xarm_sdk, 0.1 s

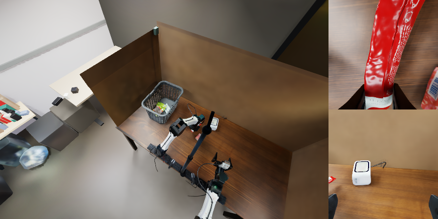R 243 -217 203, 99 17 1, 17 -99 -2, 104. L 406 110 40, 8 -3 -100, -8 -100 3, 27. Camera -250 27 1274, 46 33 -82, 58 -82 0
right.set_servo_cartesian([242.8, -216.8, 203.3, -49.0, -88.7, -121.4])
right.set_gripper_position(850)
left.set_servo_cartesian([405.8, 110.3, 39.9, 178.5, -4.5, -4.7])
left.set_gripper_position(221)

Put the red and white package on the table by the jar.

right.set_servo_cartesian([242.8, -216.8, 203.5, -48.0, -88.7, -122.4])
left.set_servo_cartesian([399.1, 110.9, 21.1, 180.0, -3.9, -3.8])
left.set_gripper_position(186)
